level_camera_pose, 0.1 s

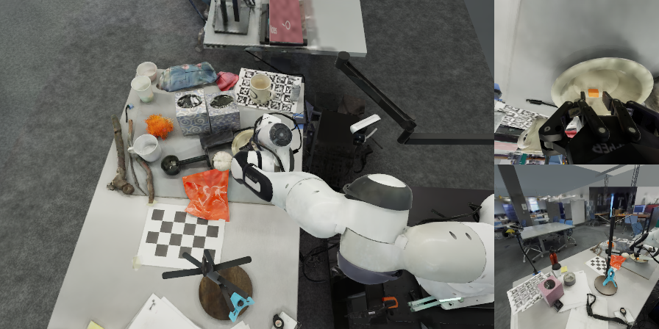R 24 1055 622, -22 88 42, -86 2 -50, 40. Camera 1085, 1 89 46, 100 -1 0
R506764406478588542414502450040

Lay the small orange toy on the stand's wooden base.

R506765406477589541412500452000
